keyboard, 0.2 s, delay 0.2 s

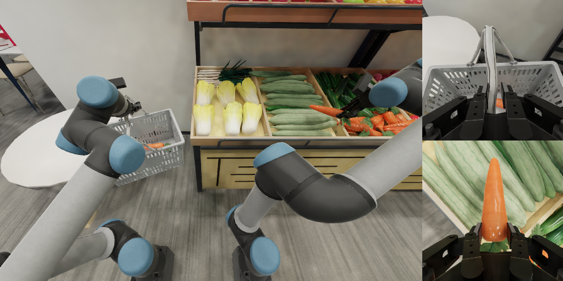R 596 419 582, -8 88 47, 63 -32 71, 34. L -336 399 533, -24 71 66, 92 -4 38, 17. Camera 827, 1 72 69, 100 -2 0

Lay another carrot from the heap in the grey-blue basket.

R> a58 r1 w2 k1 q3 j1 x34 L> x17
